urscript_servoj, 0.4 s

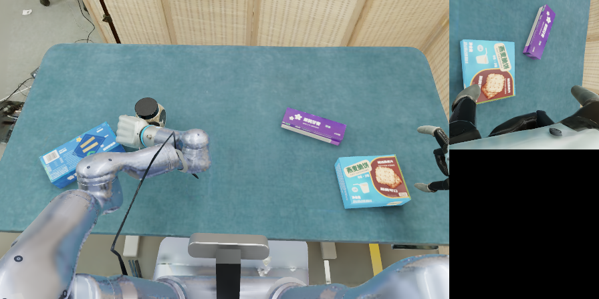R joints -1 -63 4 -95 -95 95 -2, 308 -400 252, 52 35 -78, 82 7 57, 104, tips 1 72 132, -8 165 132, -17 81 89, -32 82 77, -48 76 69. L joints -67 -119 -54 -52 -6 100 22, 482 257 79, 79 -20 -58, 19 98 -7, 71, tips 14 81 129, 28 145 142, 39 79 103, 47 79 80, 66 76 77. Camera 7 -4 849, 46 3 -89, 4 -100 -1
servoj([-0.0166, -1.0932, 0.0712, -1.6535, -1.6508, 1.6506, -0.0381]) # right
rq_move(0) # right
set_thumb([0.001, 0.072, 0.132]) # right
set_index([-0.008, 0.165, 0.132]) # right
set_middle([-0.017, 0.081, 0.089]) # right
set_ring([-0.032, 0.082, 0.077]) # right
set_little([-0.048, 0.076, 0.069]) # right
servoj([-1.1748, -2.0785, -0.9507, -0.9071, -0.1061, 1.7425, 0.3918]) # left
rq_move(79) # left
set_thumb([0.014, 0.081, 0.129]) # left
set_index([0.028, 0.145, 0.142]) # left
set_middle([0.039, 0.079, 0.103]) # left
set_ring([0.047, 0.079, 0.080]) # left
set_little([0.066, 0.076, 0.077]) # left

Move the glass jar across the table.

servoj([-1.1748, -2.0696, -0.9386, -0.9129, -0.1040, 1.7506, 0.3847]) # left
rq_move(195) # left
